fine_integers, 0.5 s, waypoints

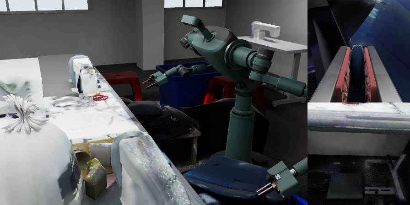R 313 -430 53, 92 -2 -39, -1 -100 4, 86. L 229 754 -68, 74 -26 -62, -33 -94 1, 9. Camera 1003 1614 712, -32 -88 -34, -94 34 0
31265,-43022,5279,25826,253,17198,8600,22901,75415,-6821,26619,-4451,12810,900

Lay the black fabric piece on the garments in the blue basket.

31267,-43027,5281,25824,262,17197,8600,23697,79809,-13126,27310,-3964,12181,0
